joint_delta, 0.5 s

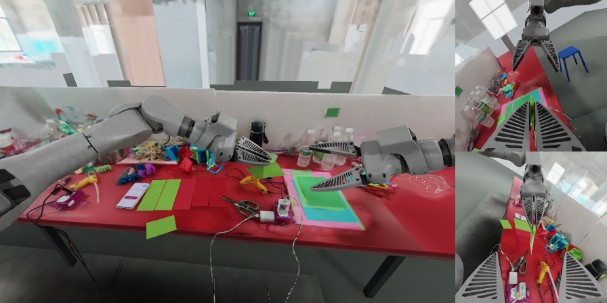R joints -76 -68 38 -115 37 -3 65, 471 -212 316, 43 79 -44, 85 -20 49, 119. L joints -11 53 57 -106 -35 7 -55, 513 -88 313, 5 -89 -45, -87 18 -47, 8. Base. Camera 43 26 612, 87 1 -50, 0 -100 -1

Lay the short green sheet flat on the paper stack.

L500493497508510485487492 B500500500
